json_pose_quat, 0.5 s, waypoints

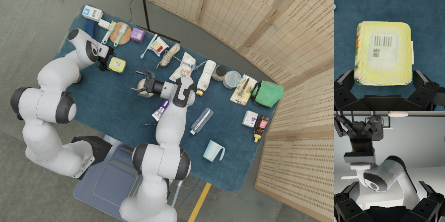R 512 142 215, -22 97 9, -98 -22 0, 85. L 561 357 57, 6 -37 -93, -99 -16 0, 85. Camera 341 -152 1405, 9 5 -99, 49 -87 0
{"right": {"position": [0.512, 0.142, 0.215], "rotation": [0.460, -0.526, 0.424, 0.576], "gripper": 0.085}, "left": {"position": [0.561, 0.357, 0.057], "rotation": [0.124, 0.749, -0.635, 0.143], "gripper": 0.085}}

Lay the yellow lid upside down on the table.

{"left": {"position": [0.562, 0.348, 0.039], "rotation": [0.296, 0.679, -0.575, 0.347]}}
